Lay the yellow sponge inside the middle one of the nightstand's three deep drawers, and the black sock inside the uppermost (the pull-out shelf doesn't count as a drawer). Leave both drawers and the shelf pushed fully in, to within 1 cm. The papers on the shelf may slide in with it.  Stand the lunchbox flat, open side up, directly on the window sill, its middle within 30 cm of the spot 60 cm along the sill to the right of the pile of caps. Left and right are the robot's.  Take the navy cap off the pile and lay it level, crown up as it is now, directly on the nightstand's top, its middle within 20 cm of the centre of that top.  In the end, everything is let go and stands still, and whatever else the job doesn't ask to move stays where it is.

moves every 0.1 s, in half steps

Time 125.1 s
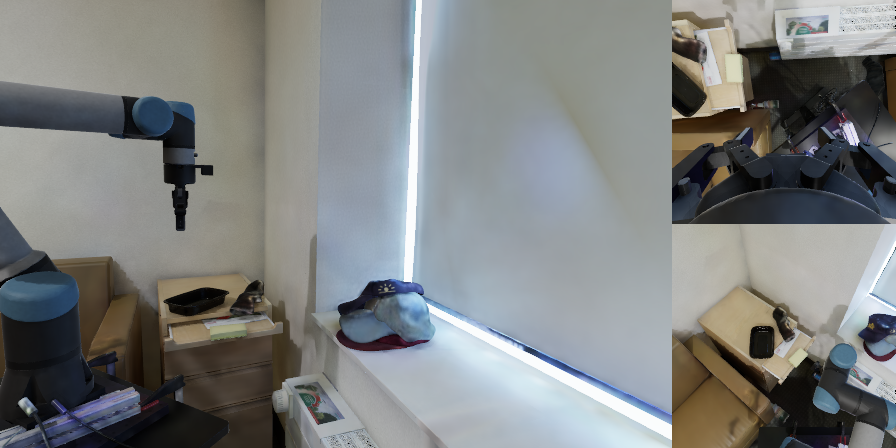C507 R401543499498600501537502407085

R499508512502498500500
R497518524502496502500
R494542556503488505495
R490560580505484505495
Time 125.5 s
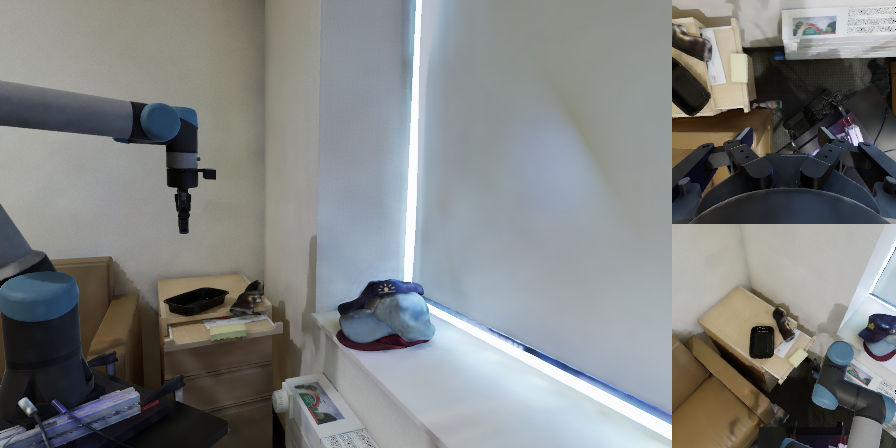C507 R401547506497600503541504409082

R487578604508478508490
R485586611508478508495
R484590617508474510491
R484590617508476510495
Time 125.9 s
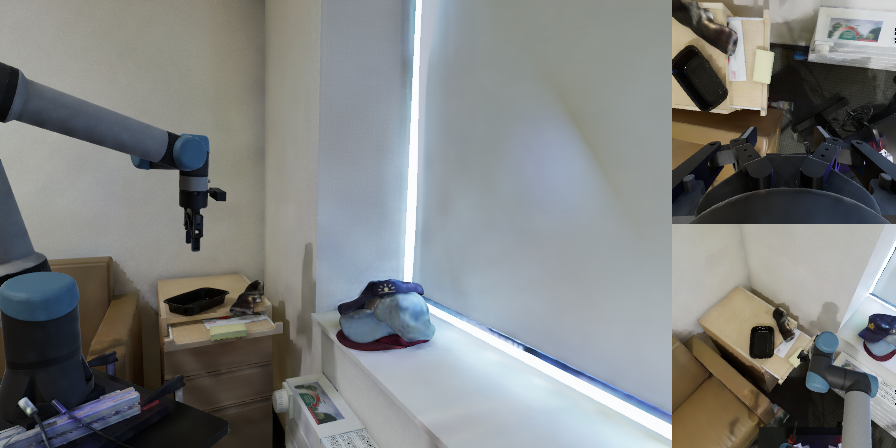C507 R399561526492599508553511416073

R482590615508474510491
R484588615508476508495
R484588617508474508491
R486586618508476508495
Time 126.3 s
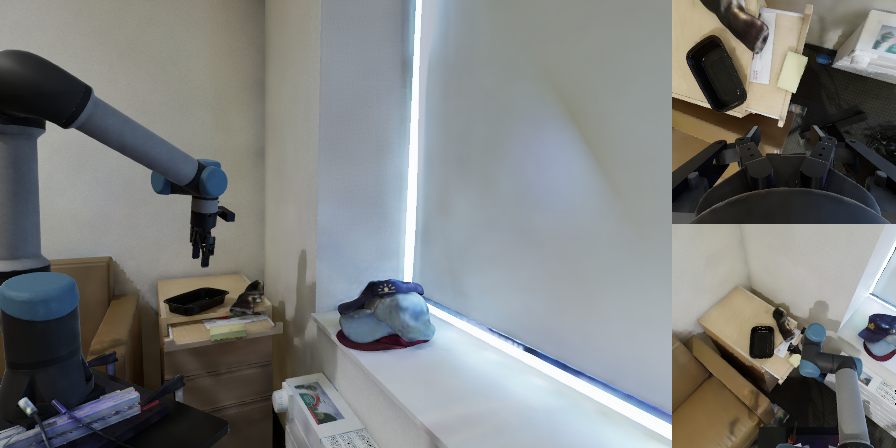C507 R397577548485598512565519426064

R484586617510474510491
R486586616510476510495
R486586618510474510491
R486586618508476508495
